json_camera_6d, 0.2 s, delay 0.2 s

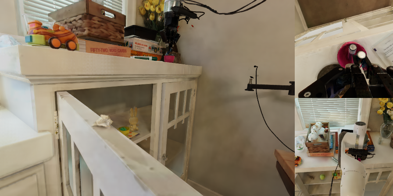R 115 -258 815, -5 98 19, -79 8 -61, 13. Camera -33, 5 -98 -19
{"arm": {"position": [0.115, -0.258, 0.815], "rotation": [0.608, 0.185, -0.772, -0.792, 0.075, -0.606], "gripper": 0.013}}

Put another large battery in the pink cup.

{"arm": {"position": [0.115, -0.245, 0.817], "rotation": [0.607, 0.191, -0.772, -0.793, 0.076, -0.604], "gripper": 0.000}}
